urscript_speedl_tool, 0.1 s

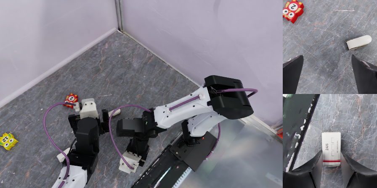R -17 781 133, -23 77 -60, -94 0 35, 31. L -190 693 275, -20 46 87, 98 4 20, 84. Camera 805, 1 87 50, 100 -1 0

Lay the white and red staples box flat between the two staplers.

speedl(in_tool([0.052, 0.004, -0.062, 0.00, 0.00, 0.00]), a=5) # right
rq_move(170) # right
speedl(in_tool([-0.004, 0.041, -0.045, -0.35, -0.15, -0.50]), a=5) # left
rq_move(16) # left
